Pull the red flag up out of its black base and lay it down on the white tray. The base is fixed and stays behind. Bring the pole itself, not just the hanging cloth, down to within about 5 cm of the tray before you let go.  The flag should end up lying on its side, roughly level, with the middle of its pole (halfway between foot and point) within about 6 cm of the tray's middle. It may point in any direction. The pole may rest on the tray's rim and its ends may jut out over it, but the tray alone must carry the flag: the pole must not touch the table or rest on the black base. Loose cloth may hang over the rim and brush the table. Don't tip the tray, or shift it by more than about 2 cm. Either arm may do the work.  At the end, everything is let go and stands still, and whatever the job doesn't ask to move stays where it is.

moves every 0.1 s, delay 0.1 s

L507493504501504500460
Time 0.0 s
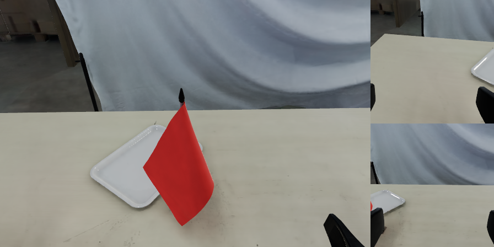C536 R554565293490510599599506510100 L408572294490525596599502510100

L514487508502509500460
L527474516503516500470
L537463521506521499489
L545457525507523498500
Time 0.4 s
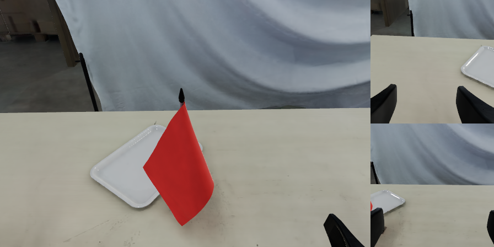C536 R554565293490510599599506510100 L415568297503526597600502496056

L550456527508523498500
L547461524507520498500
L544466521506517497500
L541471519506515497500
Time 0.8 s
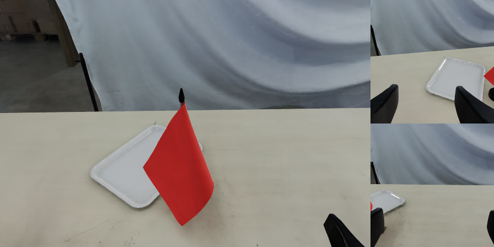C536 R554565293490510599599506510100 L430557305527520594596502472056

L529479513504510497500
L529480513504510497500
L533481514504510497500
L540479516505512497500
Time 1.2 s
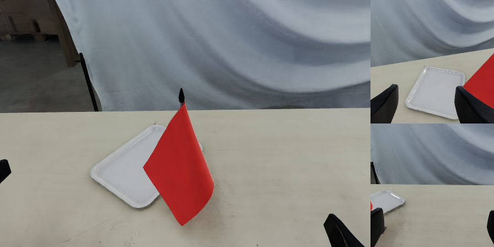C536 R554565293490510599599506510100 L440552309538518591592501461056

L529482512504509497500
L530483512504508497500
L535485513504509497500
L542484515505511497500
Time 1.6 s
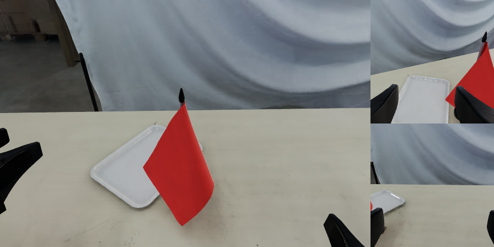C536 R554565293490510599599506510100 L450549313548515586587501451056

L531486511504508497500
L532487511504507496500
L537491512504508497500
L543488514505509496500
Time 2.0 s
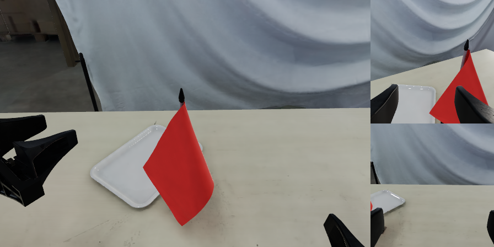C536 R554565293490510599599506510100 L461547317556512582583500444056

L531490511504506496500
L532493511504506496500
L536495512504506496500
L540497514504507496500
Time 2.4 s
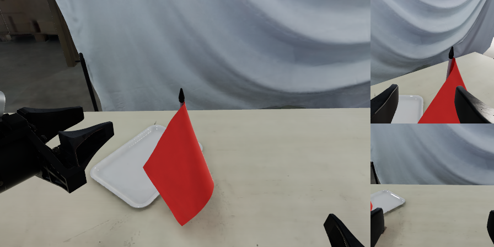C536 R554565293490510599599506510100 L472547321562510578578500438056

L532496511504505496500
L526497511504504496500
L522499510503503496500
L521500510503502497500
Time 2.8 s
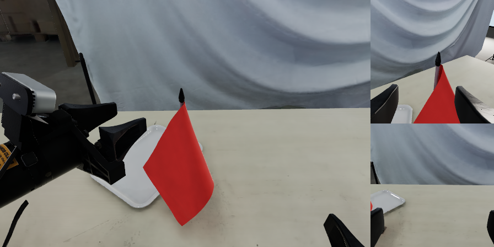C536 R554565293490510599599506510100 L480549325565507576576500435056

L519499508503502497500
L516498507503502497500
L512497506503501497500
L511497505502501497500
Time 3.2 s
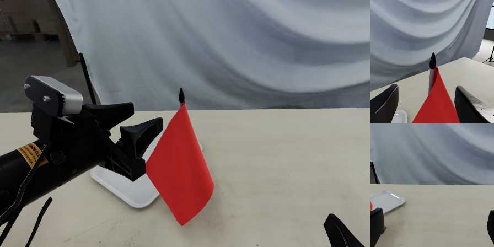C536 R554565293490510599599506510100 L485551328567505574575500433056

L511497504502502498500
L511497505502501497500
L511497505502501498500
L509496503502501498500
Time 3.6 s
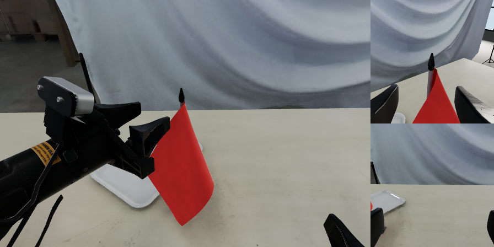C536 R554565293490510599599506510100 L488551330567504574574500433056

L506495501502501498500
L504495500502501498500
L504495500
L503495499
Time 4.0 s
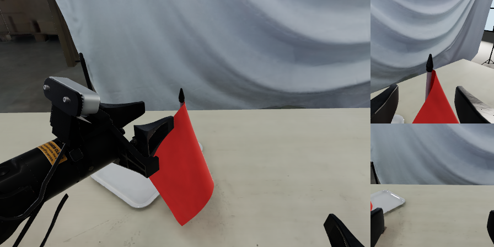C536 R554565293490510599599506510100 L488551330567504574574500433056

L503495500
L503496499
L503497499
L502499499
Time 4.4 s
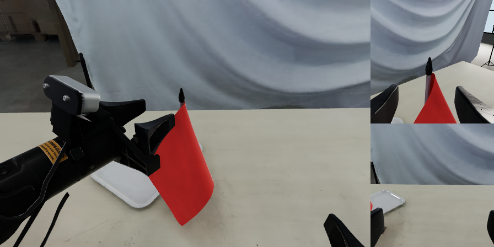C536 R554565293490510599599506510100 L489550330568502574574500432056

hold
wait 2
L508500510
L514500517
L517500520
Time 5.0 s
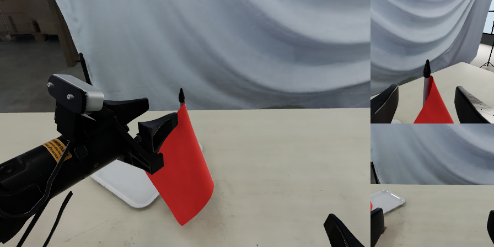C536 R554565293490510599599506510100 L491550332568501573573500432056

L511501514
L509502511
L508503510
L508504511
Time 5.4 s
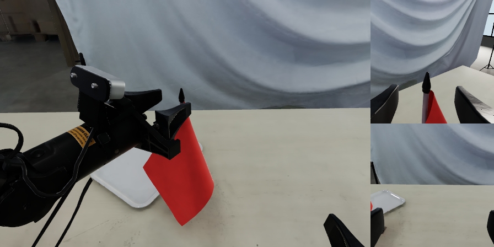C536 R554565293490510599599506510100 L495549337568500573573500432056

L507504509
L506505508
L505504508
L505504508
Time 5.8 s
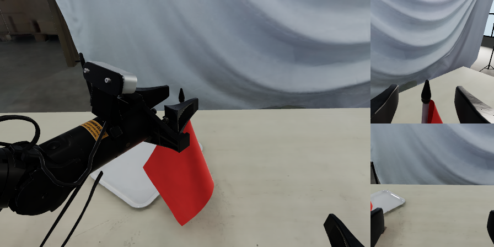C536 R554565293490510599599506510100 L498549339568500573573500432056

L505504507
L503504506
L501505504
L500505502
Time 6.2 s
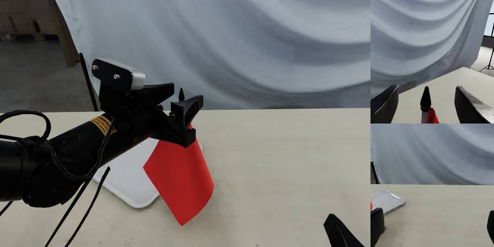C536 R554565293490510599599506510100 L500549341568500573573500432056

L499504501
L499504501
L499504501
L499503501
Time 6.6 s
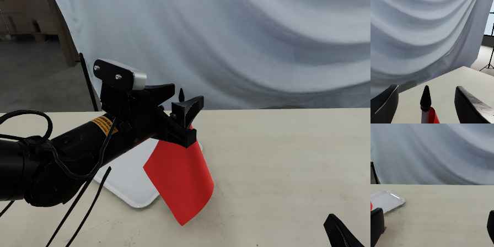C536 R554565293490510599599506510100 L500550341568501573573500432056

L499502500
hold
hold
hold
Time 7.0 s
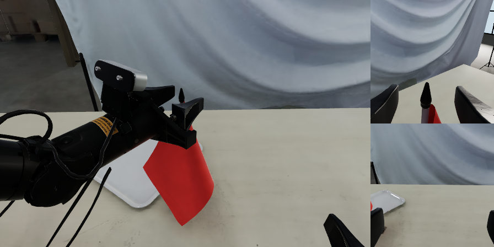C536 R554565293490510599599506510100 L500551341568502573573500432056

L499500500500500499460
L499500500500500499460
L499499500500500499460
L500500500500500500479
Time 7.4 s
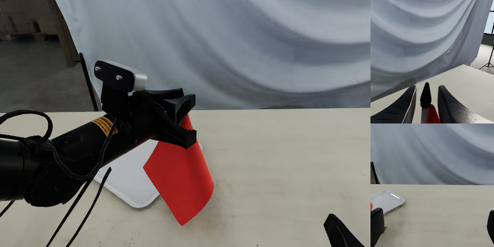C536 R554565293490510599599506510100 L500551341568502573573499432010

L500500500500500500492
L500500500500500500492
L500500500500500500492
L500492500
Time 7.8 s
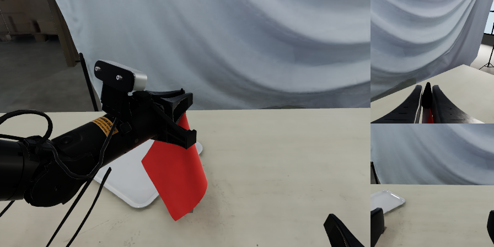C536 R554565293490510599599506510100 L500551341568502573573499432010

L500484500
L500468500
L500452499
L499457499
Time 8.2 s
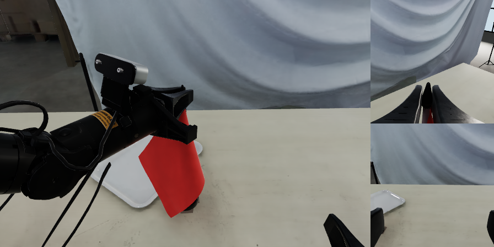C536 R554565293490510599599506510100 L500547341568504573573499432010

L499476499
L500493499
hold
L500497500
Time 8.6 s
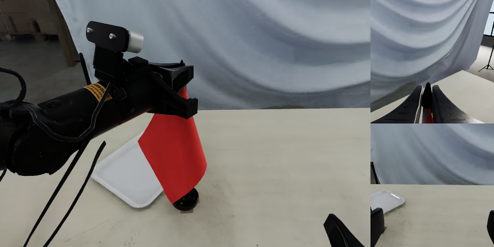C536 R554565293490510599599506510100 L500539341568502573573499432010

L499497500
L499496500
L500496500
L500497500
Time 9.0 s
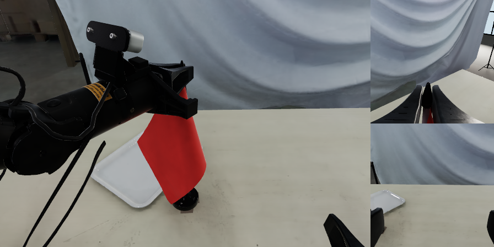C536 R554565293490510599599506510100 L500539341568503573573499432010

hold
hold
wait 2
L500499502500499504492
L500498503501499509492
